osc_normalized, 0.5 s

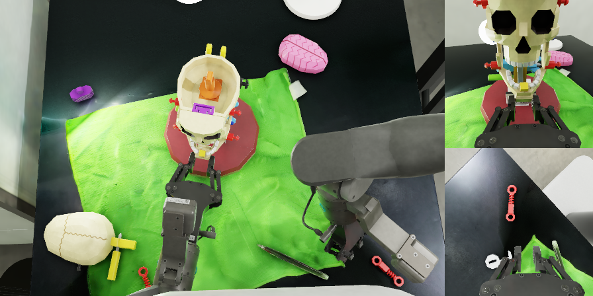R 198 -191 60, -28 -26 -92, -74 67 3, 17. L 339 46 92, 97 -22 -13, -22 -97 -1, 24. Camera 105 19 891, 30 -1 -95, -3 -100 0

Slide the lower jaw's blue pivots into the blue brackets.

[-0.028, -0.118, -0.031, -0.063, 0.040, -0.048, 0.56, -0.001, 0.004, -0.003, -0.001, 0.002, 0.004, 1.00]
